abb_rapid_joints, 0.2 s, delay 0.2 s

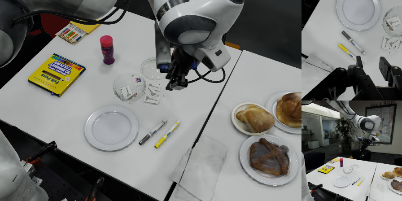R joints -12 5 -13 -119 16 110 18, 471 -159 287, -11 31 -94, 80 59 11, 34. Camera -74 -500 1023, 49 37 -79, 60 -80 0
MoveAbsJ [-12.2,5.0,-13.1,-119.4,16.2,110.3,18.4], vmax, fine, tool0;
g_MoveTo 34.4;

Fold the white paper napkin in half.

MoveAbsJ [-14.0,11.6,-14.6,-115.0,17.5,112.3,19.6], vmax, fine, tool0;
g_MoveTo 34.6;
